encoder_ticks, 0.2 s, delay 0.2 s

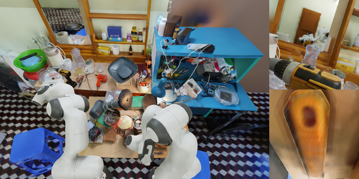R joints 23 16 16 -166 -50 139 51, 162 -169 28, -7 -63 -77, 100 -9 -1, 38. L joints 4 50 45 -91 -139 109 152, 696 676 286, 99 -12 -6, -9 -95 30, 78. Camera -112 -23 1149, 63 0 -78, 2 -100 2
2315,2228,2230,156,1479,3624,2623,38,2096,2615,2563,1007,461,3288,3776,78

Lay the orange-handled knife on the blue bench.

2318,2268,2209,172,1421,3645,2664,39,2096,2615,2563,1007,461,3288,3776,78
